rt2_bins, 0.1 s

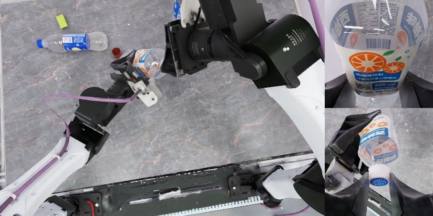R 336 -36 285, 38 55 -74, 39 -82 -41, 29. L 385 31 185, 71 -70 -11, -59 -49 -64, 53. Camera 157 11 741, 17 -4 -98, -11 -99 2

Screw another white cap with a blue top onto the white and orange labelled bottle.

0 126 125 131 129 128 128 255 128 128 128 128 128 128 218
